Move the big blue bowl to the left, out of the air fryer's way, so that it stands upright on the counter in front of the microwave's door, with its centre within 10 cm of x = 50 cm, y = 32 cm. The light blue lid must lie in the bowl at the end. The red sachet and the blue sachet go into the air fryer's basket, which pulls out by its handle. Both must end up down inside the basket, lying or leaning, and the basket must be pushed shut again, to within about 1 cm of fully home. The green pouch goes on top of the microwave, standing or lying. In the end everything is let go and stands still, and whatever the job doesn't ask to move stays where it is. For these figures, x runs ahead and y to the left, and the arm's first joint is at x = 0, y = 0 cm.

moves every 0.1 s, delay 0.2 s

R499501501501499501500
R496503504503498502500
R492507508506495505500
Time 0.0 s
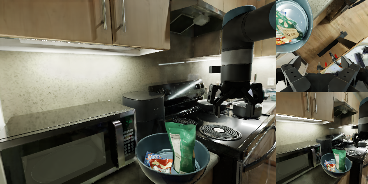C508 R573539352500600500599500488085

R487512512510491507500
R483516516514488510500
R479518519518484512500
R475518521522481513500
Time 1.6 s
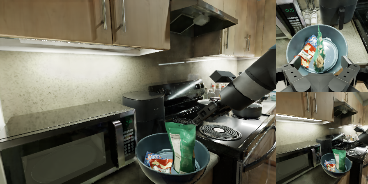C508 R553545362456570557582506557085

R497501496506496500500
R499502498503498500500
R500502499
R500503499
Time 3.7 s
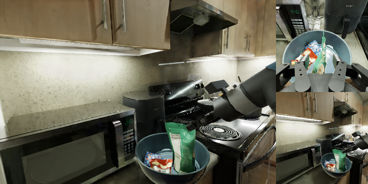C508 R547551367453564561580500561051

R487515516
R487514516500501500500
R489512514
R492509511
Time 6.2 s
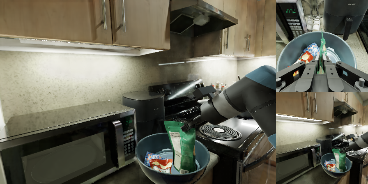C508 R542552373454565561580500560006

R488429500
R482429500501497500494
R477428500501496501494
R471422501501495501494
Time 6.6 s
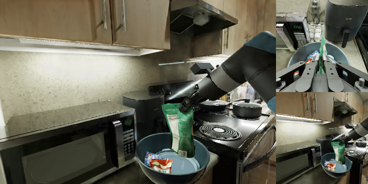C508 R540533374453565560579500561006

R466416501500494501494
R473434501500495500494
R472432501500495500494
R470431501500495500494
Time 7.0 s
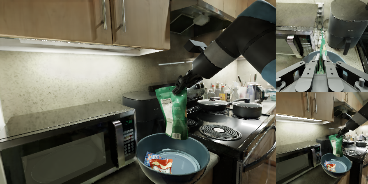C508 R533515374450564559577501564006

R467424501500495500494
R474439501500496500494
R482456500500497500494
R490474500
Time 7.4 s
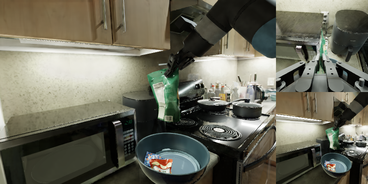C508 R525499375448564556574501567006

R495486500
R497492500
R499496500
R499497500
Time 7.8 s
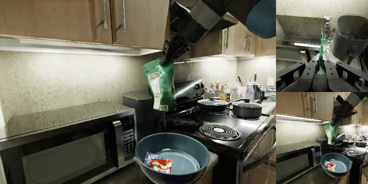C508 R523493375447564556573501568006

hold
hold
hold
hold
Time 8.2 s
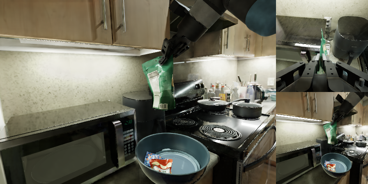C508 R523492375447564556573501569006

hold
R496499502
R484494510
R464488520
R439482531500500499494
R411479538
R385482541
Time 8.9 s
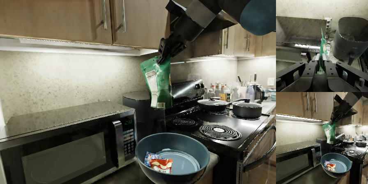C508 R518491378447565555573501568006

R403487532
R388495527
R377503519
R401505513
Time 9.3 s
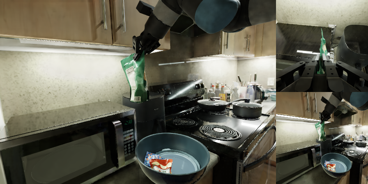C508 R494486387448565555573500568006

R391511506
R391516498
R396519493
R413518491501500501494
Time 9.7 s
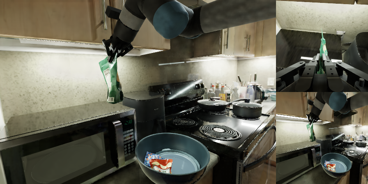C508 R468488390448565555573500568006

R440514492
R464509494
R481505497
R491502499
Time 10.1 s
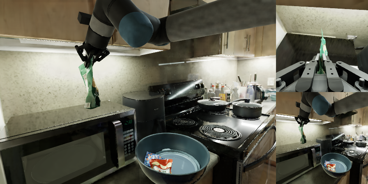C508 R448492389448564556573500568006

R497501500
hold
R502499501
R503499501
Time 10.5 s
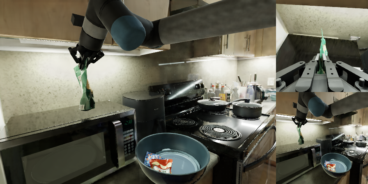C508 R445493388447564556573500568006

R503499501
R503499501
R503499501
R503499500
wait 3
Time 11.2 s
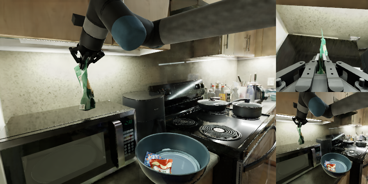C508 R446492388447564556573500568006

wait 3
R499507500
R499513500
R499518500
R499520500
R499516500
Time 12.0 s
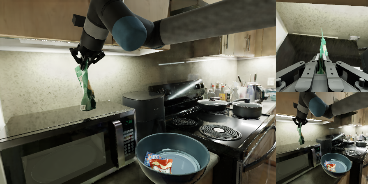C508 R446494388448564556573500568006

R499511500
R499507500500500500538
R499504500500500500538
R499502500500500500538
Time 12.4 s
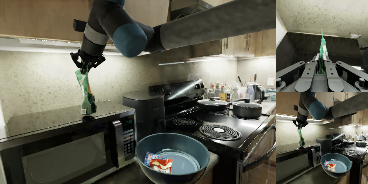C508 R446497388447564556573500568006

R499501500500500500538
R499501500500500500530
R499501500499500500516
hold
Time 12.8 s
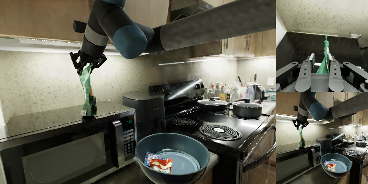C508 R446498388447564556573500568042

hold
hold
hold
hold
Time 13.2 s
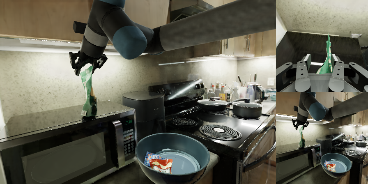C508 R446498388448564556573500568044

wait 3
R509488491
R518477482
R527467474
R534460467
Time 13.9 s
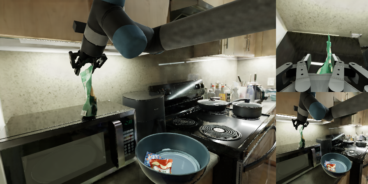C508 R447497387447565555573501568044

R541458467495500499500
R546458469490501498500
R537468477491501499500
R527478485493501499500
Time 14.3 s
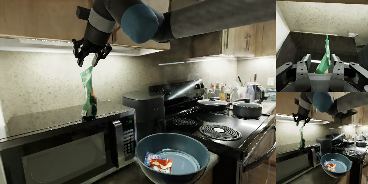C508 R455488380448566554573502568044

R516486491496501500500
R509492495
R505495497
R503496499
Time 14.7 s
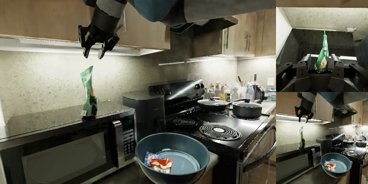C508 R461483377449570550574505568044

R502497499
R501498500
hold
hold
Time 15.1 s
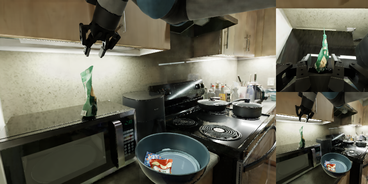C508 R461482376449569550574506567044

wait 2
R504506506499500499500
R517522520498500496500
R538547541496500493500
R565576562492501489500
R559567554493501490500
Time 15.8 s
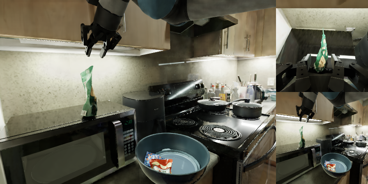C508 R464484379450571550574505567044

R582587563490501489500
R564567546492501492500
R590588553489501491500
R571568539491501494500
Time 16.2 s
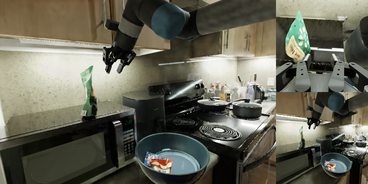C508 R480503394457578545575503566044

R600590543487501493500
R579570530490501495500
R605591529486501496500
R581570519489501498500
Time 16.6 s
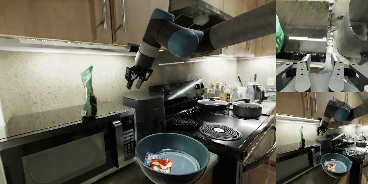C508 R501522404462584538576504565044

R604587514486502499500
R580567507489502500500
R598580500487502502500
R607588489486503505500
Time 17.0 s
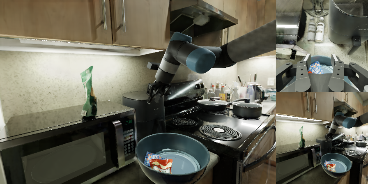C508 R523541409464589530577510563044

R587571488488503504500
R588573479488504506500
R579566474489504508500
R570560472491504508500
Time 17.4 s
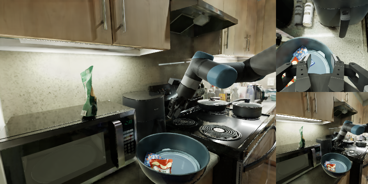C508 R546559408462590521578518560044

R555547475493503507500
R536532481496502505500
R520519488497501503500
R510510493
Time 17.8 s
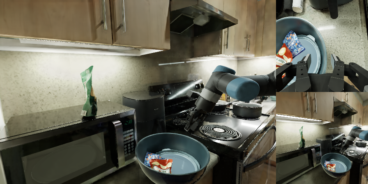C508 R562572402458589516578527556044

R504505496
R502503497
R501502498
R500502498
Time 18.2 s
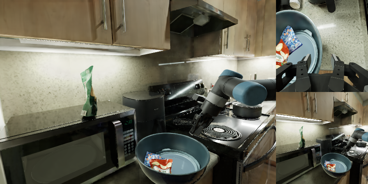C508 R564574400456589515578529555044

hold
hold
hold
hold
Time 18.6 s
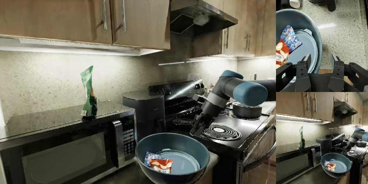C508 R565575400456589514578529555044

hold
R497505502
R494510502
R492515503
R490519503
R490521503
R491518503
R491519503
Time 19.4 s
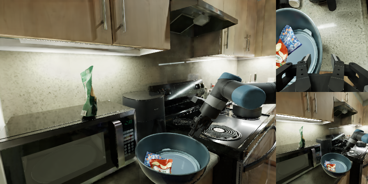C508 R563578400456589515578529555044

R491519503
R490521503
R489522503
R489523503
